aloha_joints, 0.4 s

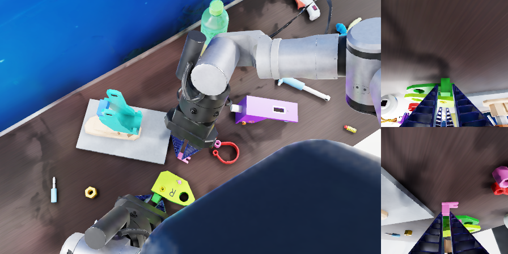R joints -57 -46 69 -81 -96 59 7, 311 -76 24, -18 39 -90, -88 -48 -4, 13. L joints -2 24 -35 -122 22 74 -75, 249 34 20, 22 -36 -91, 85 53 0, 27. Camera 136 6 878, 25 -15 -96, -52 -85 0
[-0.028, 0.413, -0.613, -2.133, 0.381, 1.300, -1.301, 0.26, -0.998, -0.800, 1.204, -1.412, -1.671, 1.030, 0.116, 0.13]

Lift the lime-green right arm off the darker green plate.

[-0.020, 0.425, -0.607, -2.177, 0.386, 1.329, -1.311, 0.27, -1.004, -0.825, 1.198, -1.436, -1.682, 1.041, 0.119, 0.23]
